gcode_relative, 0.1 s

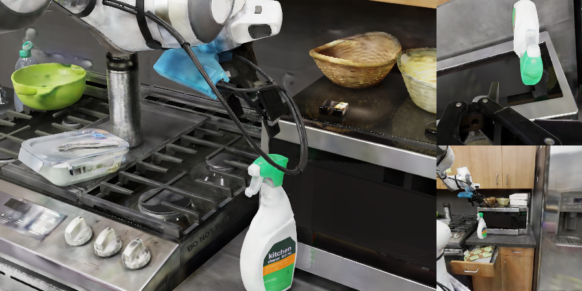R 546 298 341, 37 4 -93, -9 100 1, 89. Camera -33 -549 768, 47 78 -41, 86 -52 0

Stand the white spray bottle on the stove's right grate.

G91 G1 X5.6 Y2.2 Z-11.5 A0.0 B-0.1 C0.7 S88.7
